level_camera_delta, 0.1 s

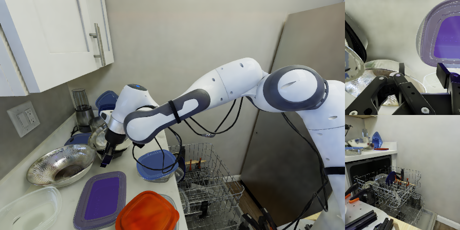R -276 423 463, -46 89 -5, 22 6 -97, 53. Camera 551, 1 42 91, 100 -1 0

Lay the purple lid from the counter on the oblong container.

R585441531500498497534
